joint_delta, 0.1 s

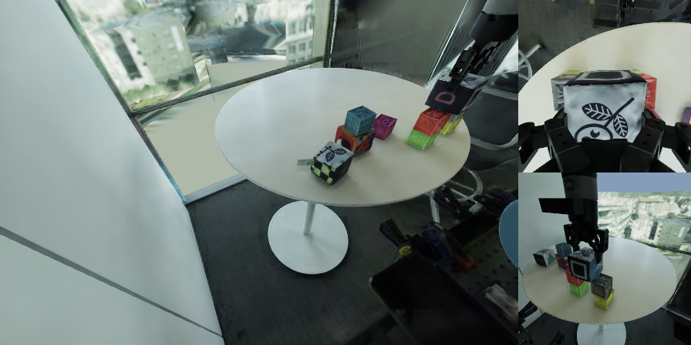R joints -218 -93 116 -113 -90 137, 430 -162 173, 0 0 -100, -9 100 0, 70. Camera 151 532 460, 65 -23 -72, -42 -90 -10

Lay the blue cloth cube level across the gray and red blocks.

R503493485523495502515
